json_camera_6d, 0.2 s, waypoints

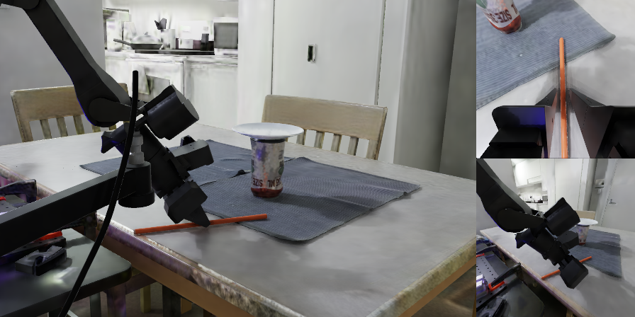R -61 101 831, 57 73 38, 31 24 -92, 21. Camera 318, 1 -97 -25
{"arm": {"position": [-0.061, 0.101, 0.831], "rotation": [0.762, -0.641, 0.087, 0.307, 0.240, -0.921], "gripper": 0.021}}

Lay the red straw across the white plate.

{"arm": {"position": [-0.061, 0.101, 0.831], "rotation": [0.764, -0.640, 0.082, 0.305, 0.247, -0.920], "gripper": 0.002}}
